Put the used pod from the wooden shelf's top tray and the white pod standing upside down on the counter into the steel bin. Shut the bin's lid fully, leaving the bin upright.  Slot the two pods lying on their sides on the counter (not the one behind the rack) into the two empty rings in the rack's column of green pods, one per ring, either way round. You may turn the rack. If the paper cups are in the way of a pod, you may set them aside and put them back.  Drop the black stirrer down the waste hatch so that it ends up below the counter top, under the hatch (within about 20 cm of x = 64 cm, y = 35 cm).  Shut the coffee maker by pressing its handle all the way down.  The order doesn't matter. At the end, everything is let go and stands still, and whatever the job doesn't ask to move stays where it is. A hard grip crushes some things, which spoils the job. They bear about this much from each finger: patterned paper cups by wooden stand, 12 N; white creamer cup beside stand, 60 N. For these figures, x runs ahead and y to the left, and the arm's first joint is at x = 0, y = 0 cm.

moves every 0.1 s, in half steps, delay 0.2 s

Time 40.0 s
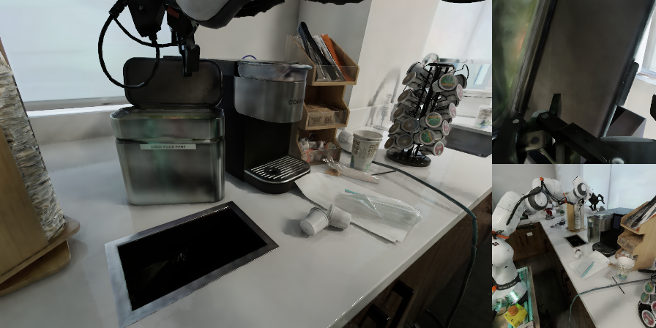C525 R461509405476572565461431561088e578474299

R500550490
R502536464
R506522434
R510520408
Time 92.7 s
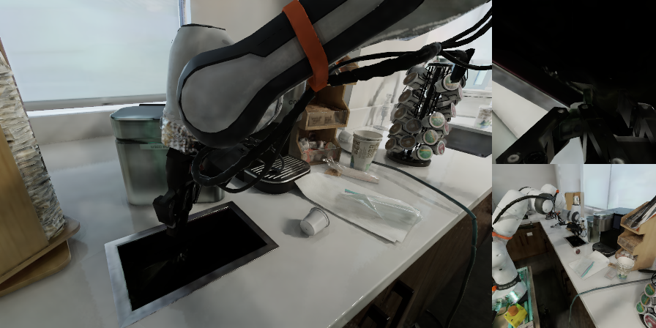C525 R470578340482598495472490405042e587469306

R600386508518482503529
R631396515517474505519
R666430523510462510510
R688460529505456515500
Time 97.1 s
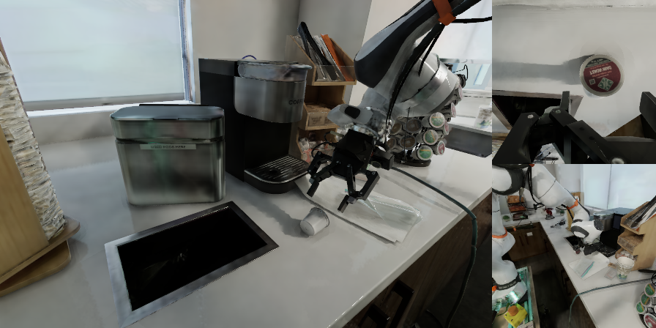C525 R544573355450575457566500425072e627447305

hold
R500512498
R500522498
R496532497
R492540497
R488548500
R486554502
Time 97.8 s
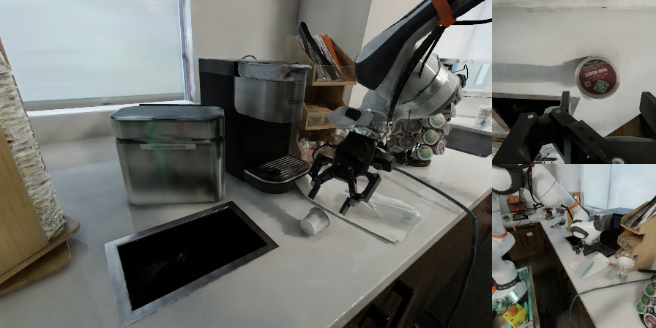C525 R545574353451575456566499425072e626448306

R485552503
R485548505
R486538508
R488528510
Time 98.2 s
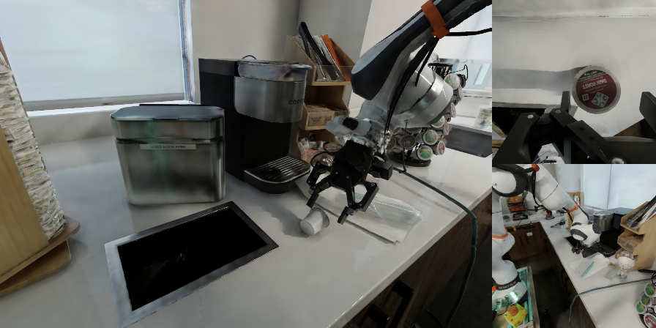C525 R544579352451575455566498425072e626449307

R490520512
R490516512
R490514512
R490514510
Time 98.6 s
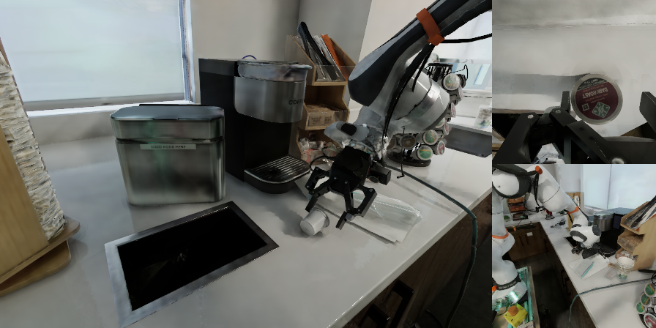C525 R543581351451575455566498425072e625450309

R491510506502500500460
R493504505500500500460
R493500505500500500460
R495498503500500500460
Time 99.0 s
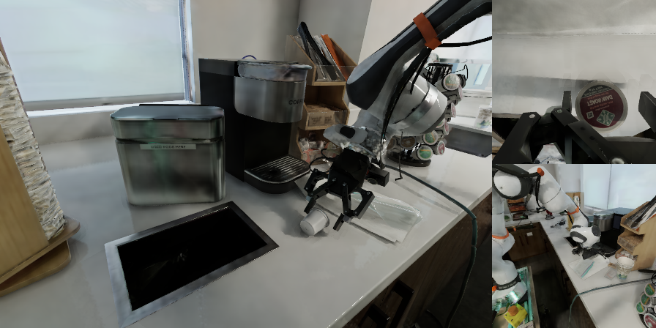C525 R543583352451575457566500425060e625451310

R498498502500500500460
R502498500500500500460
R502498500500500500460
hold
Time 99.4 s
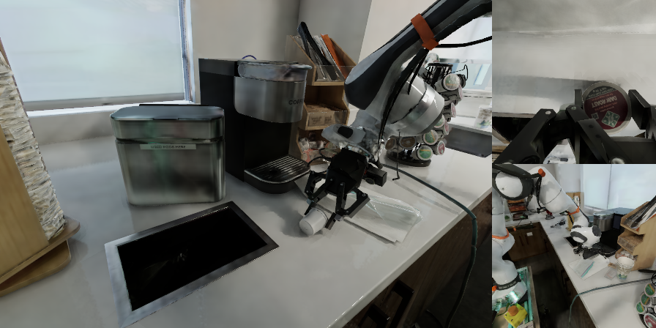C525 R542583353450575457566500425050e625451311

hold
hold
hold
hold
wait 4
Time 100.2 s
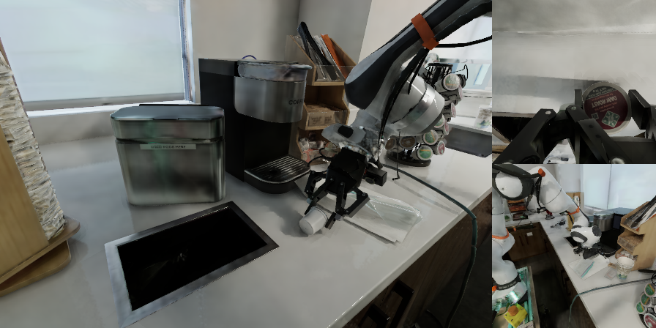C525 R542583353450575457566500425050e625450310

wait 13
R502482498
R502464498
R508424501506508489490
R516390503512516480490
R531364510518530469490
R547350510523540461490
R577368526519556463490
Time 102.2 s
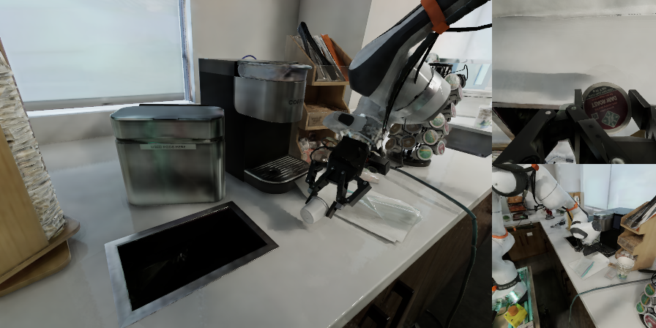C525 R543572356453580463561500421050e626446301

R598390542512568468490
R619424564506580475490
R630450582502586480490
R632466592500588486490
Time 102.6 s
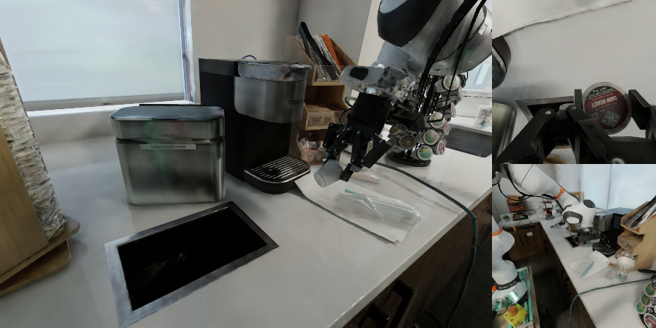C525 R551555362459589480540498408050e628439284

R627472596498588487490
R621470595500588488490
R617468596500588488490
R616464594500588490490
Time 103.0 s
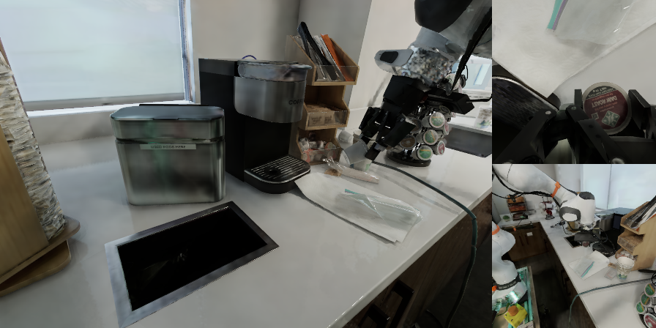C525 R571550375462593497498496400050e630437276

R617462594500586490490
R624458593501586492490
R627454596505586495490
R636450593508586499490
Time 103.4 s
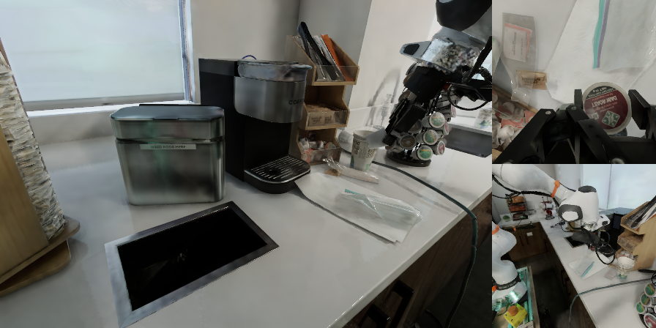C525 R592545390472595513451498413050e632437274

R643448588510584502490
R649446577513580504490
R654444570515578507490
R656442562517574509490
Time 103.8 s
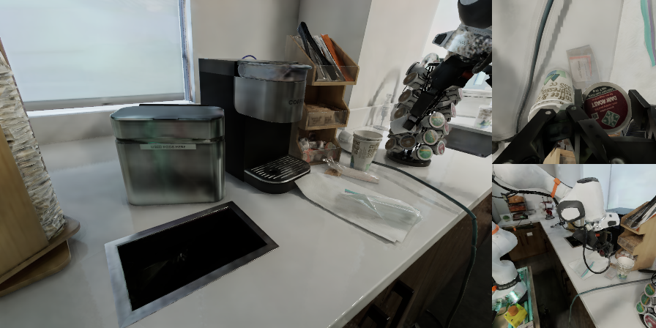C525 R614538402482595527420502440050e633437274

R658442558519572509490
R654444560519568509490
R650448561519566509490
R615466573515550507490
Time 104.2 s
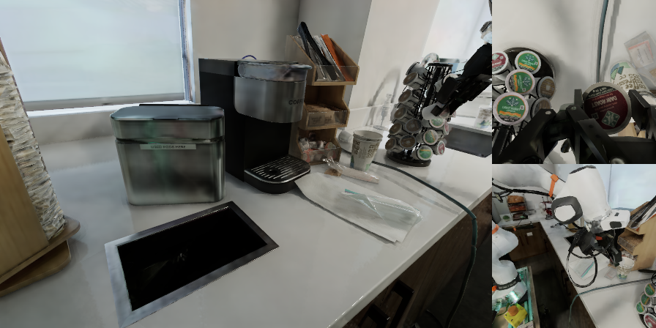C525 R636532410490592538405503469050e635436273

R584484588511536506490
R547502592507520505490
R525514590503512505490
R512516569501506504490
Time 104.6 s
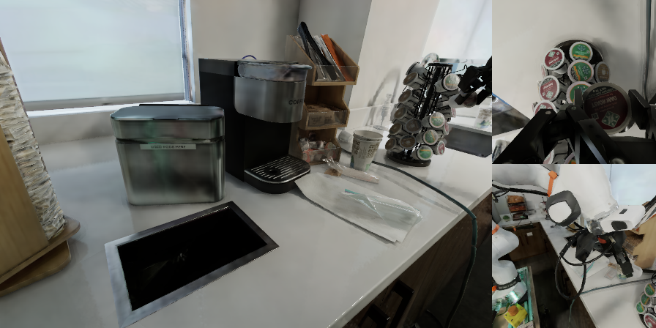C525 R653526417499589546400502493050e637437275

R507512550
R506504536
R505500527
R504498521
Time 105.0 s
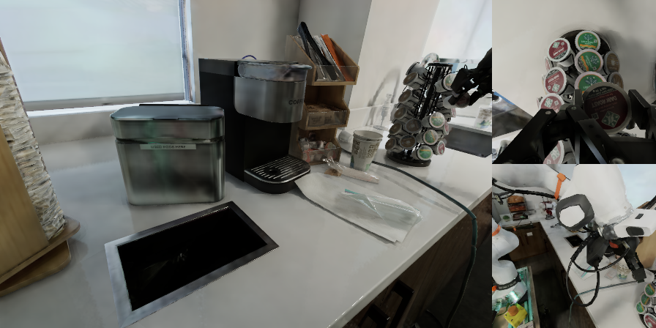C525 R655528423499589546400501495050e639438283

R505500517
R504504513
R501504508
R499502504
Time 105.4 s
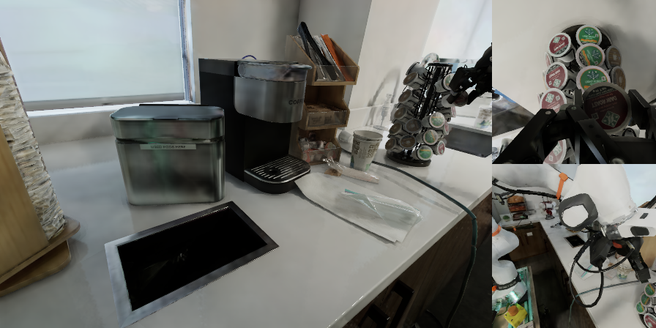C525 R656527426499588547400500497050e640438284

hold
R496498497
R496498497
R499498496
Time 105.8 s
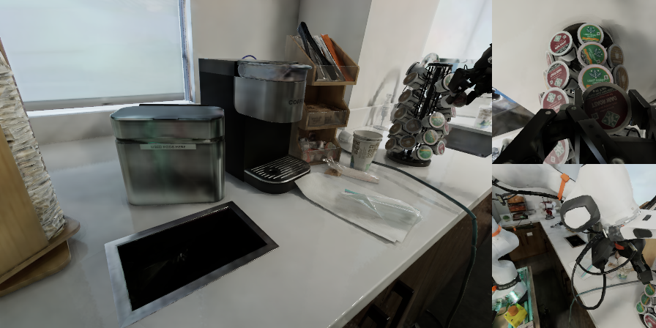C525 R656528427499588547400500497050e641438286

R499498496
R501498496
R501498496
R501498496
R499498496
R499498496
R499498496
R499500496
R501500496
R501502496
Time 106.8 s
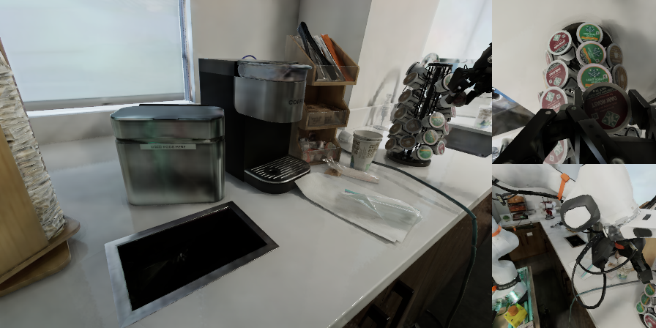C525 R656528427499588547400500497050e640438285

R499502496
R499502496
R498504500
R497506504
R497504506
R499504506
R499504506
R501504506
R500506510
R501506516
R500508522
R499510528
R499510528
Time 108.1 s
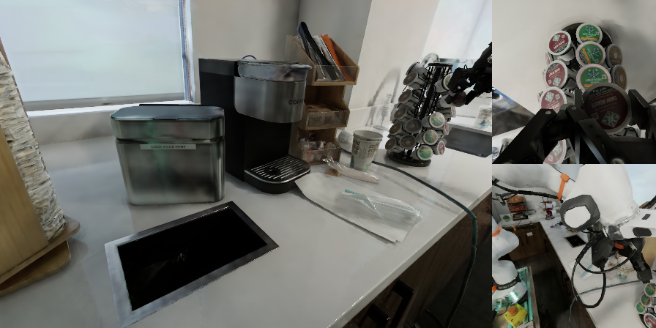C525 R655528427499588547400500497050e640438286

R500510533
R502510537
R502508535
R502508537
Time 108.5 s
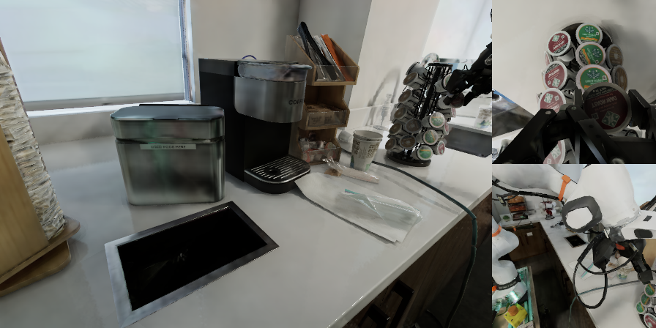C525 R655529428499588547400501497050e641439287

R501510539
R500512536
R499514538
R501512539
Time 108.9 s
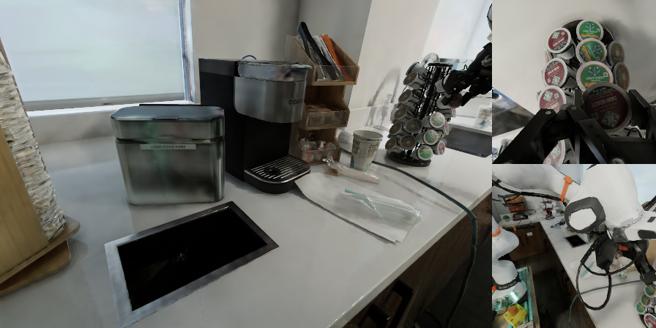C525 R655529430499588547400501497050e641439289

R502512537
R502512535
R500512535
R500512533
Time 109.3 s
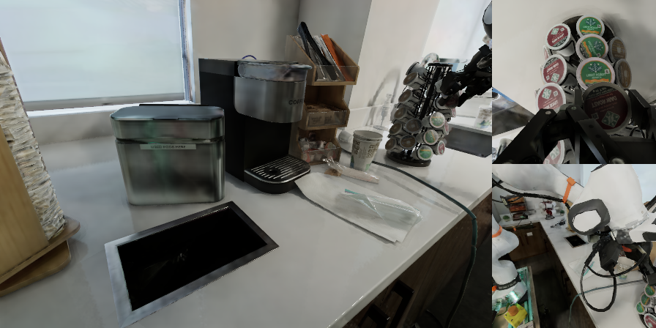C525 R655530432499588547400501497050e642440291

R501512529
R502510525
R502508521
R501508518
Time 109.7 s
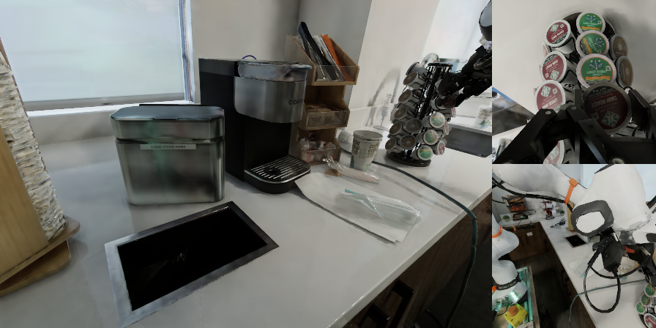C525 R655531434499588547400501497050e643441293

R501508518
R501508516
R502506513
R501504506
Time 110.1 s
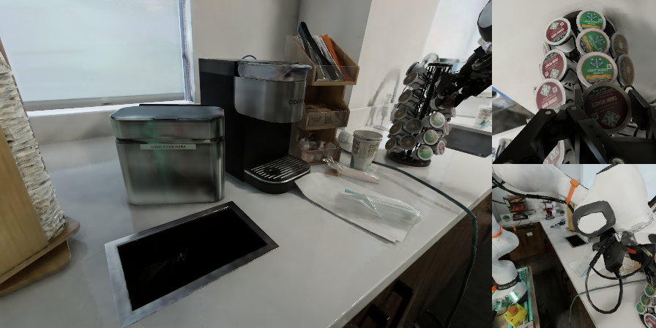C525 R655531435499588547400500497050e643441294

R497504504
R500500500
R500500500
hold
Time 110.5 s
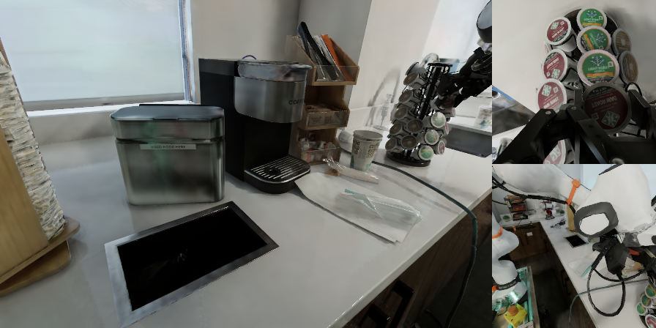C525 R656532436499588547400500497050e644442295

hold
hold
hold
R499500496500500500514
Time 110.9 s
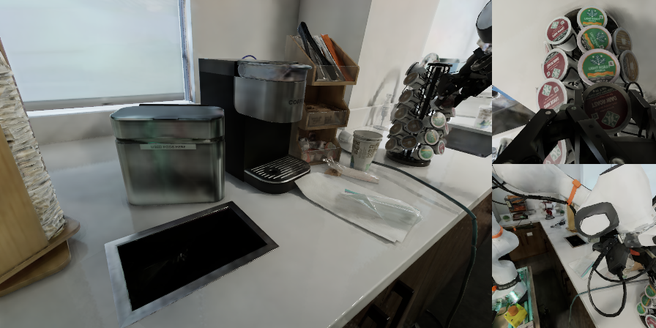C525 R656532437499588547400500497050e644442295

R499500496500500500511
R499500496500500500511
R499498496500500500505
R499496496
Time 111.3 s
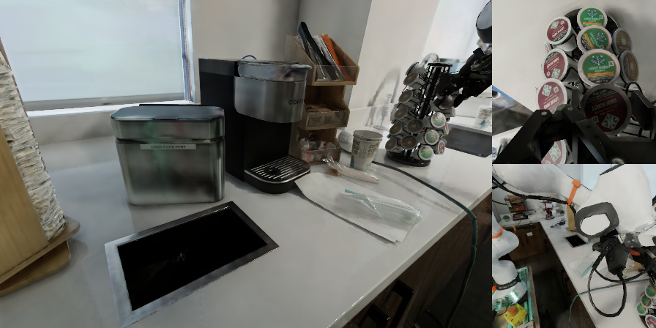C525 R656532437499588547400500497061e644442295

R499496496
R499496496
R499496496
R499496496
R499496496
R499496496
R499496496
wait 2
R499502496
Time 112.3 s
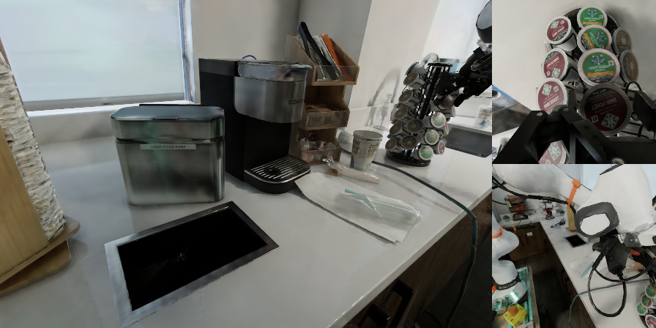C525 R656532437499588547400500497061e644442295

R501504496
R500502498
hold
hold
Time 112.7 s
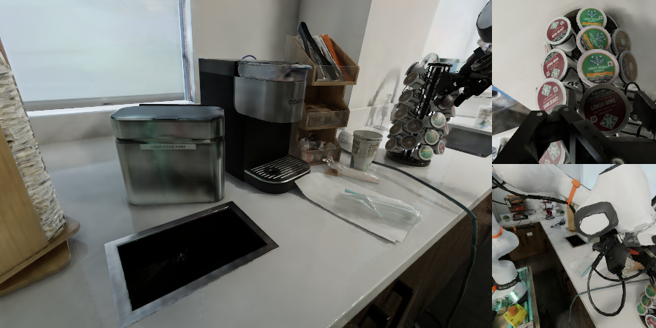C525 R656532436499588547400500497061e643441295

hold
R501492482
R502486466
R502476443
R502468429
R486460408496496499500
R467456391490494498500
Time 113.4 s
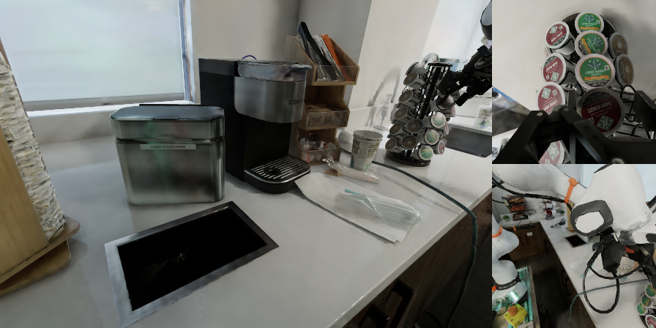C525 R656530433499588548400500498061e642440291

R436452377484492499508
R411450371480490498508
R401452381482490499521
R403456394484494499514
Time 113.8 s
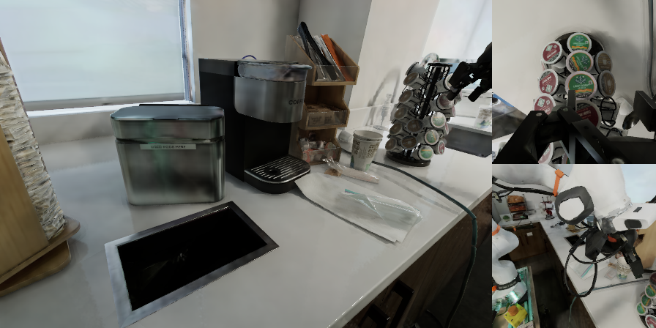C525 R651524419498590543400500495065e638437278

R427468420488496500518
R450478440490498500508
R475490467492500501505
R491498484
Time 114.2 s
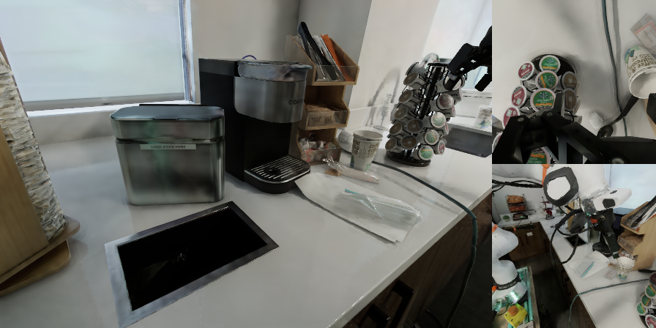C525 R637517405497593537401501490086e633436265

R499502496
hold
hold
hold
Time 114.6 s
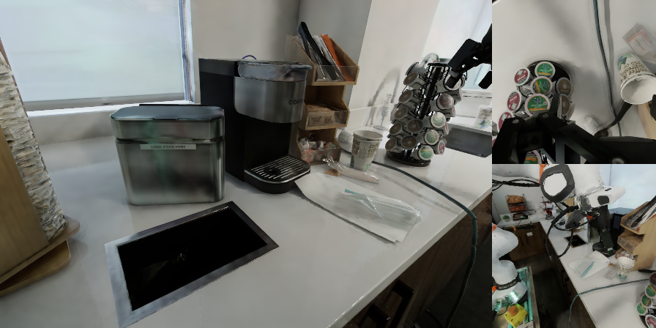C525 R635517401497594535401501489088e632436262

R499498504
R499498504
R499496506
R499496506
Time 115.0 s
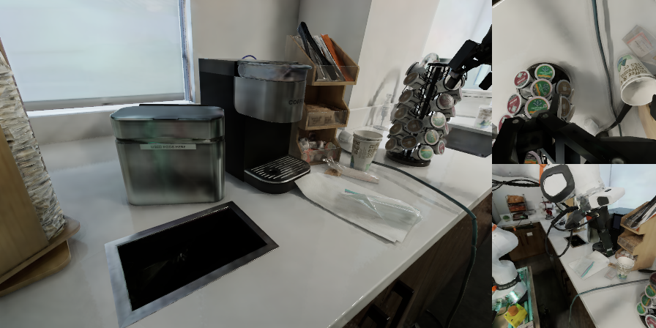C525 R635517401497594534401500490088e632436262

R499496506
R501498506
R501500506
R501502504
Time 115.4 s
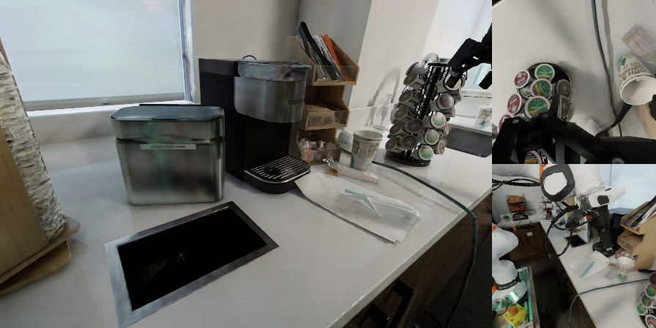C525 R634516401497594534400500490088e632436262

hold
hold
hold
hold
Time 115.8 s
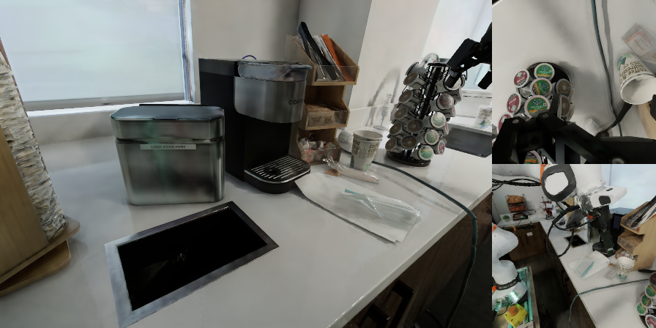C525 R635517402497594534400500490088e632436263

hold
hold
hold
hold
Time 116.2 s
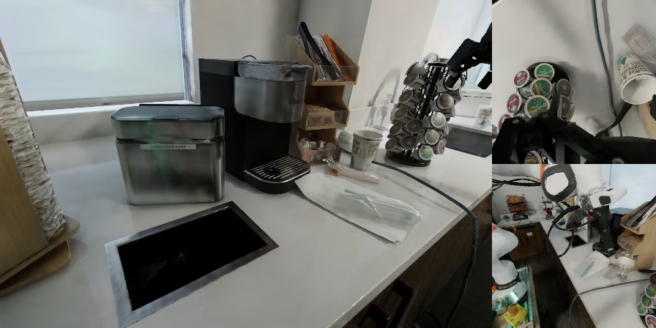C525 R635517402497594534400500490088e632436263

hold
hold
hold
hold
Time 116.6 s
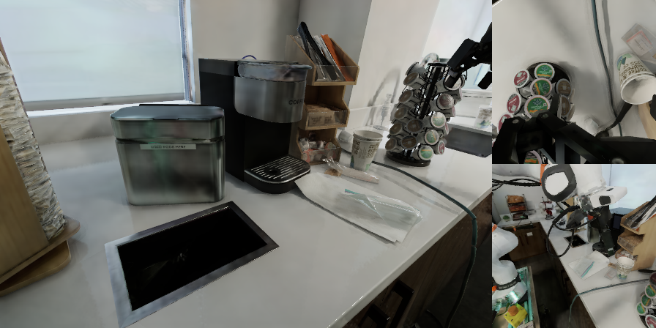C525 R635517402497594534400500490088e632436263

hold
hold
hold
hold
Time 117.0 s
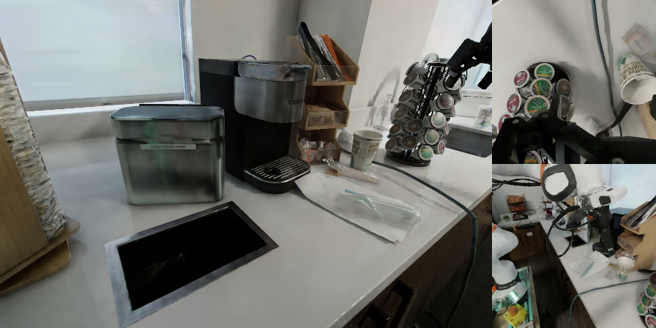C525 R635517402497594534400500490088e632436263

done
